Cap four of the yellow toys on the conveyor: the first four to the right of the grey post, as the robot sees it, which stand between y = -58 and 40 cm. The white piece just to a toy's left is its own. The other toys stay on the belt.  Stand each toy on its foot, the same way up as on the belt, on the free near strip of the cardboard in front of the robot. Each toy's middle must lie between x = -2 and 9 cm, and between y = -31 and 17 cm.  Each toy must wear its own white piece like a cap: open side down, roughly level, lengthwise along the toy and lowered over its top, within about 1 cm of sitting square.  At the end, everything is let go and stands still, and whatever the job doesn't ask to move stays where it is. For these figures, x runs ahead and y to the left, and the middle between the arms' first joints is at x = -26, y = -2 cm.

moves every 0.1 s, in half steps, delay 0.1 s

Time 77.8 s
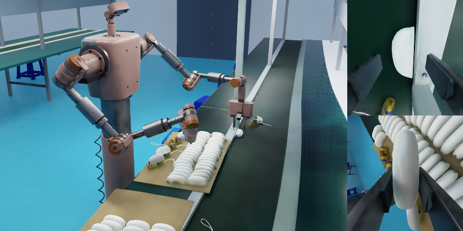C520 R516685672499574567540562432026e445668624 L602713779500600500405500531058e533644822

L503500503
hold
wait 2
R485508512494498494490
R470514523490496489490
R461516527487496488490
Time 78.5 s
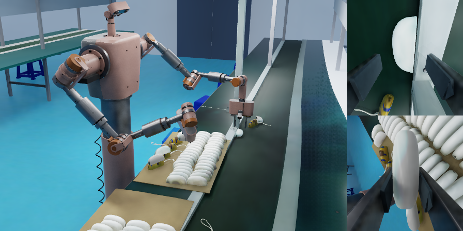C520 R513685674501577564544557431026e442670624 L602713779500600500405500531058e533644823

R461516527485496488490
R463516528485496488490e468520492
R461518529487496488490e466520487
R460518525485494486490
R461518527485496488490
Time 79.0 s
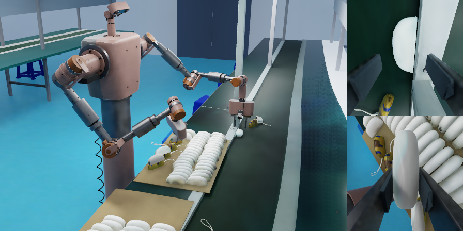C520 R504689681508584554552543426026e433675625 L602713779500600500405500531058e533644823

R463516528487496488490
R461516527487496488490
R461516527485496488490e474512492
R464514525485496488490e481508488
R479510514491496493490
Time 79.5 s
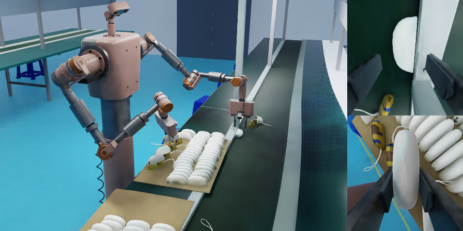C520 R494693688517589543558527423026e427679626 L603713779500600500405500531058e533644823

R488506508491496493490
R491504505487496488490
R489504506486496486490
R490504508487496488490
R492506507485496488490e504498488
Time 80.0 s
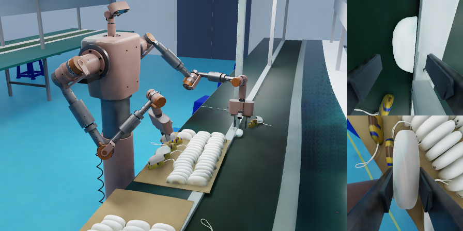C520 R492695690524591534562513423026e425680625 L603713779500600500405500531058e533644823

R491508505485496488490e505496485
R495508504488496490490
R495510504491496493490
R498512501496498495490
R500512500
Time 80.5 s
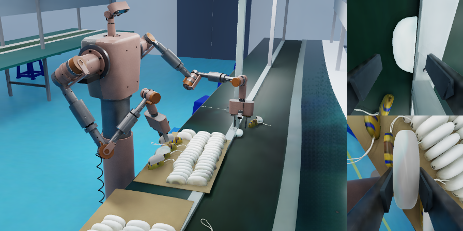C520 R490697691531591527565501424026e425680623 L603713779500600500405500531058e533644823

R499514498
R498514501
R500508500
hold
hold
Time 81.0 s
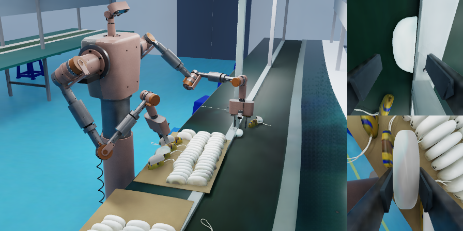C520 R490699691531591527565501424026e424680624 L603713779500600500405500531058e533644823

hold
R508514535e510498522
R524538602e526496561
R524544615498496501490e527494571
R508522563e514496540
R501504515
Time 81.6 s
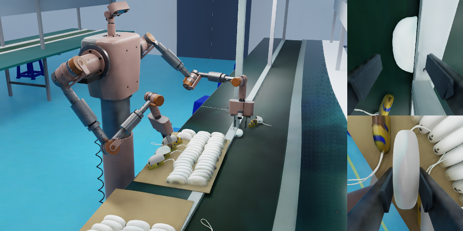C520 R494706708530591527566500425026e427679632 L603713779500600500405500531058e533644823

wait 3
R500504500
R500508500
R500510500
R500512500
R500512500e506496481
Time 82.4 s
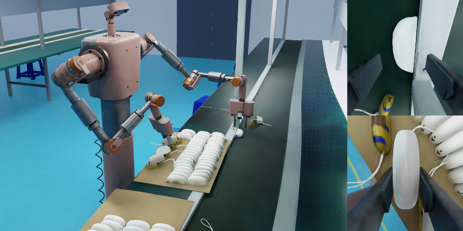C520 R494707708530591527565500424026e427679632 L603713779500600500405500531058e533644823

R500512500e509496478
R499510498
R499512498
R500512500
R498510501
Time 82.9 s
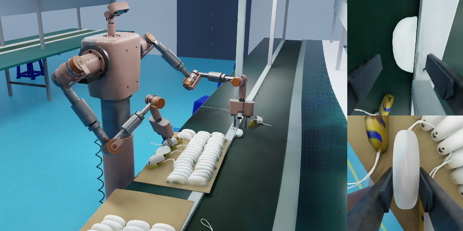C520 R495710708531591526565499424026e427679630 L603713779500600500405500531058e533644823

R498510501
R500508500e505498485
R500508500e505496485
R500500500
R500500500
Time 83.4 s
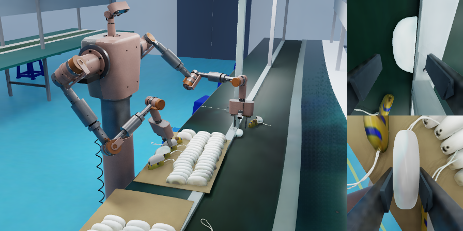C520 R494712708531591527566500424026e428679628 L603713779500600500405500531058e533644822

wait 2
L504508499
L508518497
L507520495
L505520496
L503520497
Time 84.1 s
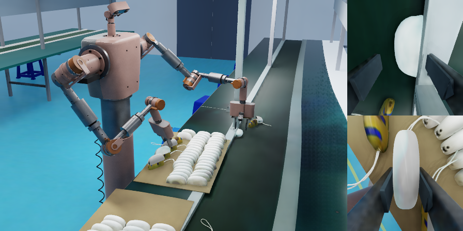C520 R494712708531591527565500424026e428679628 L604717778500600500405500531058e533643821

L502518499
L500514500501502502500
L500512500
L500512500
L500512500
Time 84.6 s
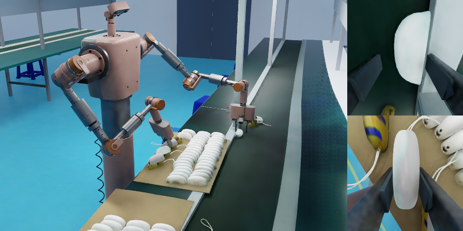C520 R494712708531591527565500424026e428679628 L604721778499600500405499532058e534643818

L508508497
L517502494
L521500493
L519500493
L511500496
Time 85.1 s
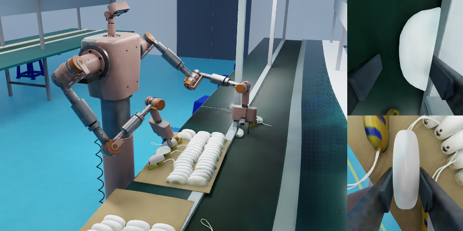C520 R494712708531591527565500424026e428679628 L608722777499600500405499532058e535641815

L509500497
L511500494
L513498493
L513498495
L509500497
